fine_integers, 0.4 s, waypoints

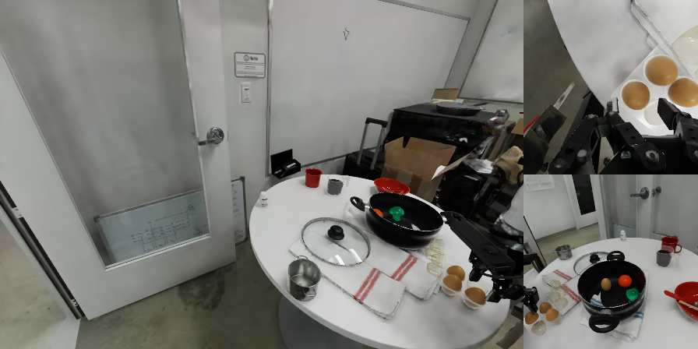R 277 23 71, -1 0 -100, 71 -70 -1, 51. Camera 334 707 582, 72 -53 -45, -59 -81 1
27704,2348,7149,-28928,-12112,126,5082

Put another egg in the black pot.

27964,2190,4598,-28941,-12123,74,5040
